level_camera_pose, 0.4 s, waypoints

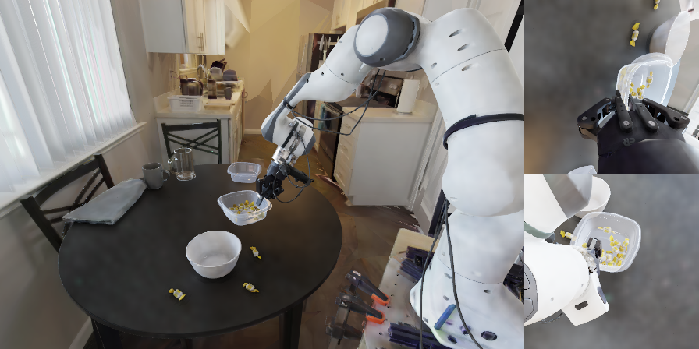R 8 502 839, -44 86 -27, -73 -51 -45, 17. Camera 594, 1 42 91, 100 -2 0
R502626460456586473427449455017

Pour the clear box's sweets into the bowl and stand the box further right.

R494612455469591474431460440016
